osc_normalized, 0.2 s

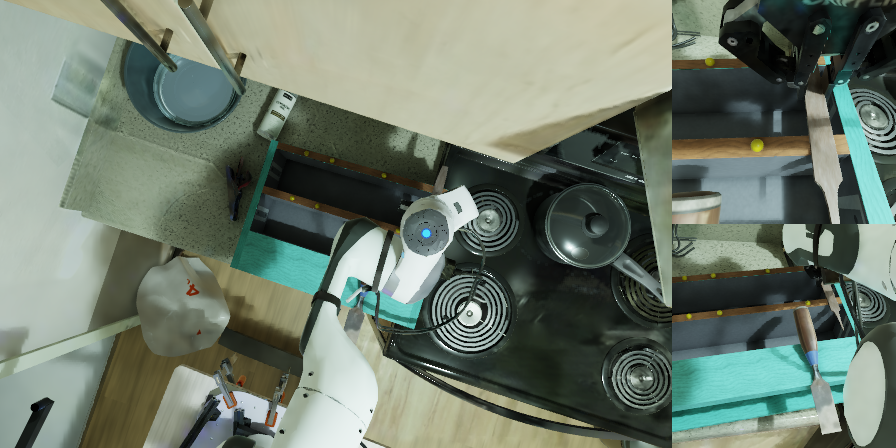R 743 -162 171, 24 -15 -96, 3 -99 16, 22. Camera 597 6 1172, 4 2 -100, 35 -94 0

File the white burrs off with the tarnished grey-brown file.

[0.032, 0.016, 0.056, 0.003, -0.005, 0.003, 1.00]
